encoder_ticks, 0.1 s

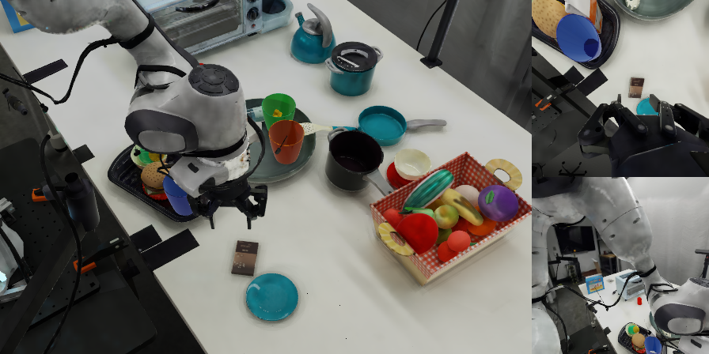R joints 16 11 -43 -146 15 156 88, 399 -232 107, 1 -4 -100, 79 -62 3, 64. Camera 102 -756 982, 37 51 -78, 81 -58 0
2227,2177,1561,388,2214,3819,3055,64

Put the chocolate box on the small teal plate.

2178,2228,1605,435,2290,3797,3005,64
